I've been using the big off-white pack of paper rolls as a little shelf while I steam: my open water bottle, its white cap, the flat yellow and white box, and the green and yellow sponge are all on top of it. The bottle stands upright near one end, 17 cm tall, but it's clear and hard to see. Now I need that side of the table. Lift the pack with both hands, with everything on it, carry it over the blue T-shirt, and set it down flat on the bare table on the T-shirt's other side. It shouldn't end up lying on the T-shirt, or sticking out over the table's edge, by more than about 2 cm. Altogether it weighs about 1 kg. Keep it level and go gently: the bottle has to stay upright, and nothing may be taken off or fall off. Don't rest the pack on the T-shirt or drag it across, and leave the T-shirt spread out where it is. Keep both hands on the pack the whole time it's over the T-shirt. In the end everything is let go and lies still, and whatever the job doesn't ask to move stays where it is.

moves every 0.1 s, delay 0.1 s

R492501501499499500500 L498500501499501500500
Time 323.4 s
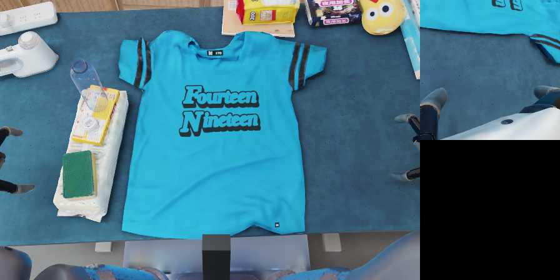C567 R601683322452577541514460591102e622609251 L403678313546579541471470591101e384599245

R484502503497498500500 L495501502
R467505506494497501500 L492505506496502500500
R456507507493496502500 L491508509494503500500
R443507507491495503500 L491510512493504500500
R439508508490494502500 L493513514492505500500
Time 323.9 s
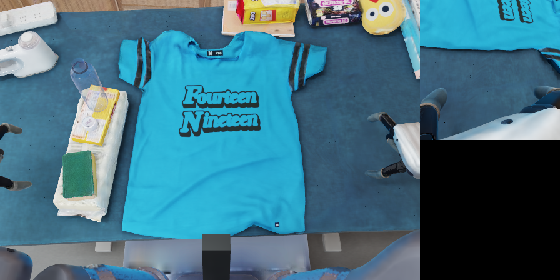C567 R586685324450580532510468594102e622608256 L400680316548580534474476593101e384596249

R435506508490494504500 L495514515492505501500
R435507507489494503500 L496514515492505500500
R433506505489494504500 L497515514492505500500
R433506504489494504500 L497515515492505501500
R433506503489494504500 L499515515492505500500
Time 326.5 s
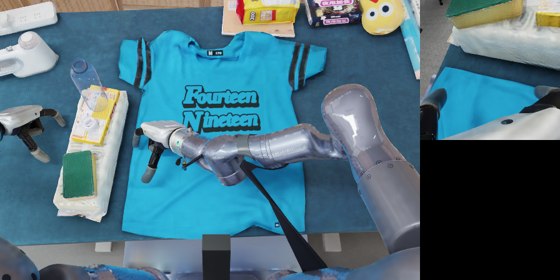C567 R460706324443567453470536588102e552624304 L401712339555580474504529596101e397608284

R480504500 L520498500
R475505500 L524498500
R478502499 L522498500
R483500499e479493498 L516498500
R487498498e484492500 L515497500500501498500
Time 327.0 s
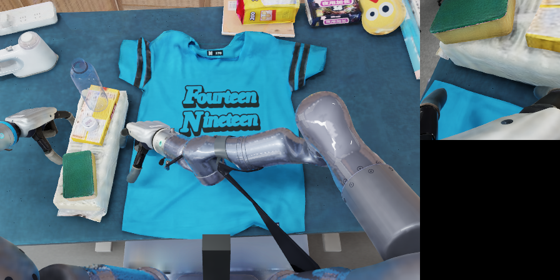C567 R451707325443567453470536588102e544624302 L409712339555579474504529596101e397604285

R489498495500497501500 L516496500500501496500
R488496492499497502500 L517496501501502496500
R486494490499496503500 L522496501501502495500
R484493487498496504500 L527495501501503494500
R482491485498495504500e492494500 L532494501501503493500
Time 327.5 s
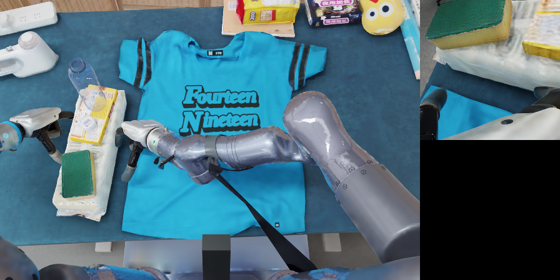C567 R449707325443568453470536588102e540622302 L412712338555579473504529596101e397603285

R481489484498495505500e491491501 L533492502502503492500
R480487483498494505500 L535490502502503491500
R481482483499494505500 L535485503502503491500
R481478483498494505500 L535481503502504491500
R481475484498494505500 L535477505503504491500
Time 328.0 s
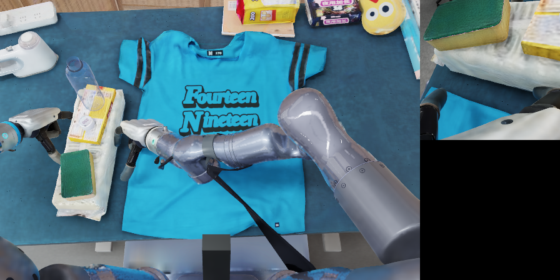C567 R448706325443567454470536589101e539619303 L411711338555579473504530595101e397602285

R481473485499494505500 L536474506503504491500
R481475484499495505500 L536476505503504491500
R481477485498495505500e495486503 L536478506503504491500
R481481485498495505500e494489502 L536484506503504491500
R481485485499495505500 L537487506503504491500
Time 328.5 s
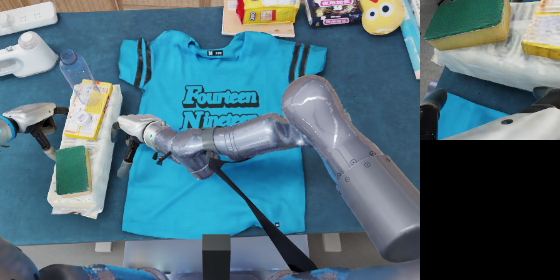C567 R448700325442567454470535589101e539614305 L411705338555580473503530595101e396596285

R481488483498495505500 L537489504503504491500
R482488484498494504500 L536489504503504490500
R482488484498494504500 L537489505503504490500
R482488484498494505500 L537489505503504490500
R482489484498495505500 L537489506503504491500
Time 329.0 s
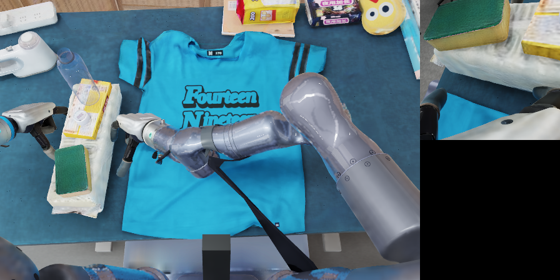C567 R448699325443567454470536589101e539613305 L411705338555579473503530595101e396595285

R482489484498495505500 L537489506503504491500
R483486484499495505500 L538486505503504491500
R485483485499495505500 L540482505503504490500
R491476486499495505500 L547476506503505490500
R497472488499496505500 L553472507503505490500
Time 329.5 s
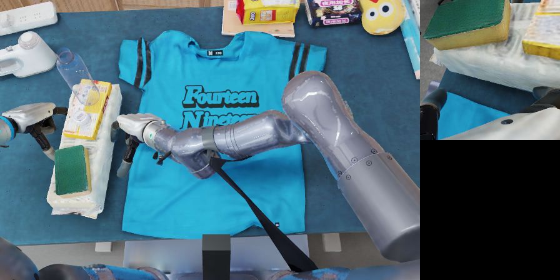C567 R449698325443568453470535589101e541612306 L412704337554579473503530595101e396594285

R506474488499496505500 L561474506503504490500
R513477488499496506500 L568477504503504490500
R519482488500496506500 L573482503503504490500
R522485489500497505500 L576485503502504491500
R524487489500497505500 L577487500501503491500
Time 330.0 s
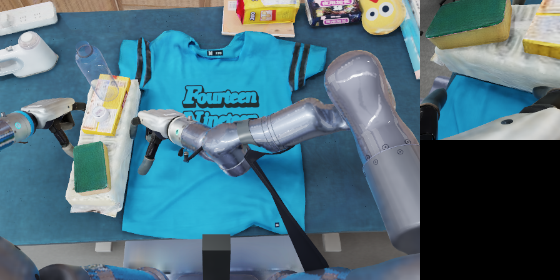C567 R465693324442567454471535589101e557608309 L428699337554580472506530595101e398588286

R525487489500497505500 L578488499501503490500
R526487489500497505500 L578490497500503490500
R525487489501497505500 L578489496500504490500
R525487488501496505500 L577489494500505491500
R524487486500496505500e536492490 L577491491499505492500
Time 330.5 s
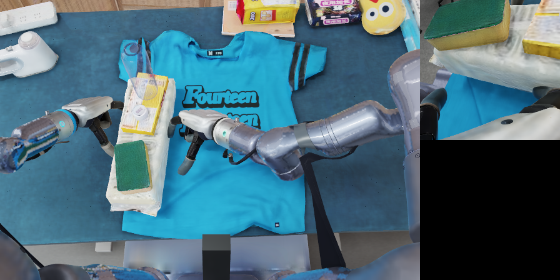C567 R485693324440567457473534590101e575608308 L449699338556578472507530595101e404589293

R524488486499496505500e535491488 L577491490499505492500
R523488485500495504500 L576491488499506492500
R522489484500495505500 L575491487499506492500
R522489483499495505500 L575491486499507492500
R522489483499495505500 L575490485498507492500
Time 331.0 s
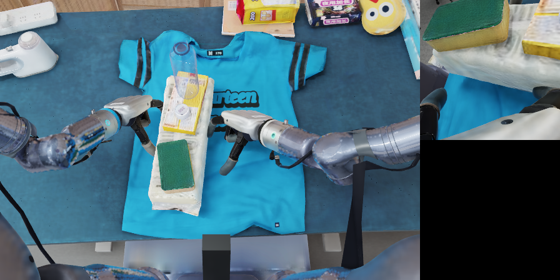C567 R508693324440568459476534591101e595604299 L472699338558576471509529595101e418591303

R522489484499495505500 L575489486499506492500
R522489485499495505500 L575489486499506493500
R521488485499496505500 L574489486499506493500
R520488487499496505500 L573489488499507492500
R520489487499496505500 L573489488499506492500
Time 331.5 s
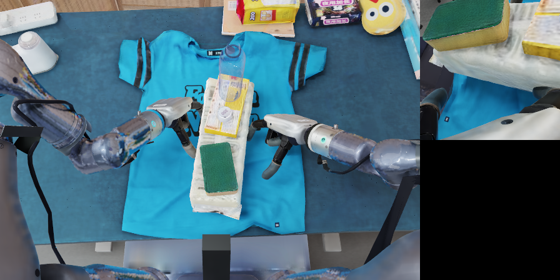C567 R533693322439568459478535591101e613601281 L497699337560574469511530595101e437595310

R519490487499497505500 L572489486499506493500
R519490486498497505500 L571489485499506493500
R518489487498497506500 L571488486499506493500
R518489487498497507500 L571488485499506493500
R516490487498497507500 L569489484498506493500
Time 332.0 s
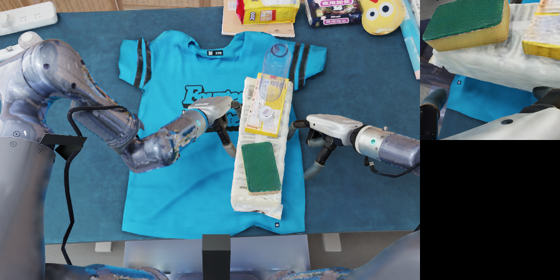C567 R553693322438569461481535592101e621602262 L518699338561573469513530595101e453597311

R514490487498497508500 L568490483498506494500
R512490488498497508500 L567490483498505494500
R511489489498497509500 L567491483498505494500
R510488490498497509500e496518484 L565491483498505494500
R508487491499497510500e496517489 L563491483497505494500
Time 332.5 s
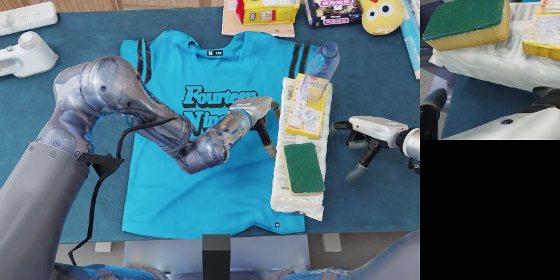C567 R575693321438569463483535592101e622609247 L540699337562571468515529594101e470600307

R505489491499496510500 L559494482497505494500
R502491493499496510500 L556496482497505495500
R495498495500495510500 L548505482497504495500
R489504497501495510500 L542512483496503495500
R480507498501495510500 L531517484496504497500
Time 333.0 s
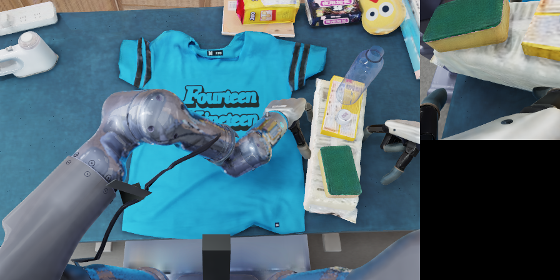C567 R594696320438569464485535592101e621615245 L559702337564570467517529594101e482607300

R474507500501495510500 L523517485497503497500
R468505501501494510500 L516515486497503497500
R466503500501494510500 L513513486497503497500
R466497500501494510500 L512508487497503497500
R466493500501495510500 L512504487497504497500
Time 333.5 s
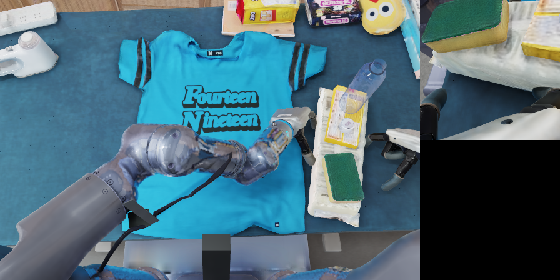C567 R597706319437569464486535593101e618622248 L563712337564569467517530594101e486617294

R468491500501494509500 L511501487497504498500
R469491500501494508500 L510500487497503498500
R470491499501494508500 L509500486497503498500
R472491499501495508500 L509500486497503499500
R471490499501495508500 L509500486497503499500e505497497
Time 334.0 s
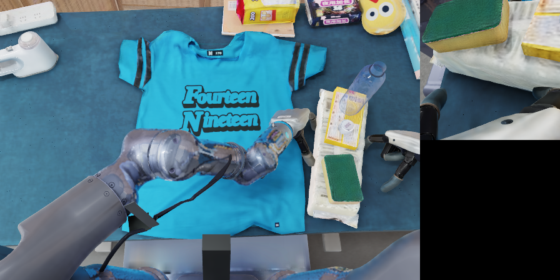C567 R597707319437569464486535592101e617623249 L563712337564569466518530594101e486619293

R471490499501495508500 L509500486497503498500
R472490499501495508500 L509500486497503498500
R472490499501495508500 L509500487497503499500
R471490499501495508500 L509500487497503499500
R471490499501495508500 L509499486497503498500
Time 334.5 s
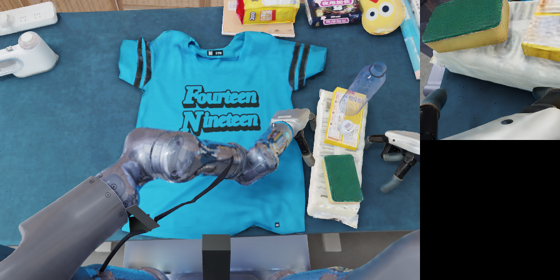C567 R597707319437569464486535593101e617623249 L563712337564569466517530594101e487618292

R471490499501495508500 L509499486497503498500
R471490499501495508500 L509500487497503498500
R471490500501495508500 L509500487497503498500
R478492499501496506500 L507500490498503499500
R484494499500497505500 L504500492498502499500
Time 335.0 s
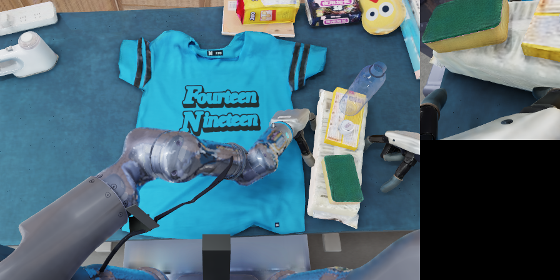C567 R597707319437569464486535593101e617623249 L563712337564569466517530594101e487618293

R491496499500498503500 L501500495499501499500
R499499500500499501500 L498500499500500500500
R504497499 L494497501
R508494498500500500500 L491495502
R509487496 L487490505
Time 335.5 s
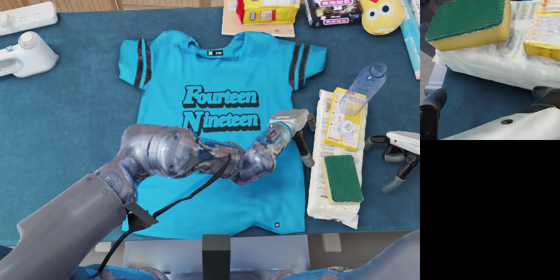C567 R598706318437568463484535592101e618622249 L561712336564568465518530594101e485615295

R509482494 L485485509
R511476490 L479480514
R514472486 L474478517
R517476487 L473482517
R516483489 L476486514
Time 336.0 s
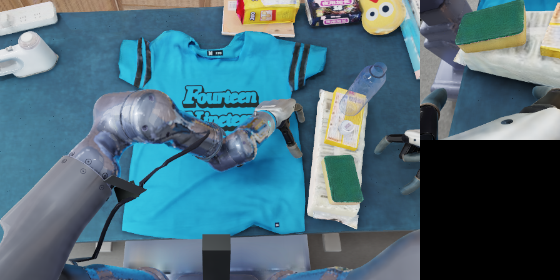C567 R604696314437569463485535592101e620616245 L552704340564568465518530594101e478608302

R510489493 L484492508
R506493496 L491494506
R502497498 L496497502
L498498501
hold
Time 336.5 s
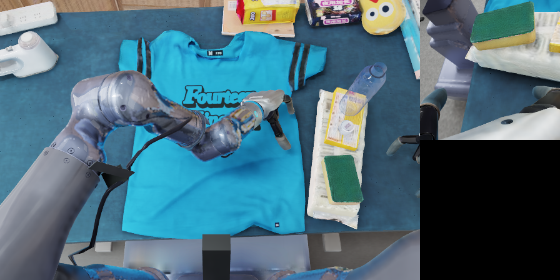C567 R607692312437568463485535592101e621613243 L546701343564569466518530594101e473604306

hold
hold
hold
hold
hold
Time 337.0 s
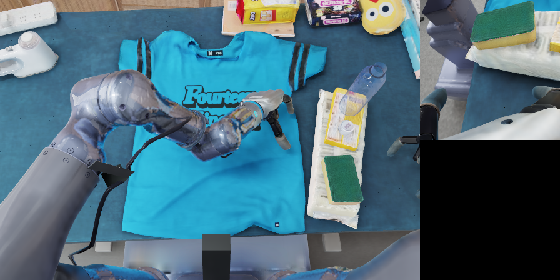C567 R607692311437569464485535592101e621613243 L546701343564569466518530594101e472604306

hold
hold
hold
hold
hold
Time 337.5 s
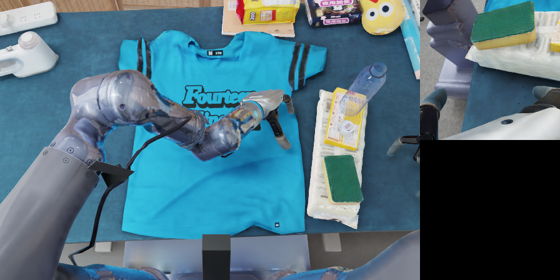C567 R607692311437569464485535592101e621613243 L546701343564569466518530594101e472604306

hold
hold
hold
hold
hold
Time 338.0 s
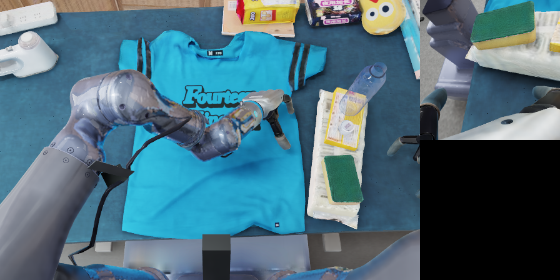C567 R607692311437569464485535592101e621613243 L546701343564569466518530594101e472604306

done
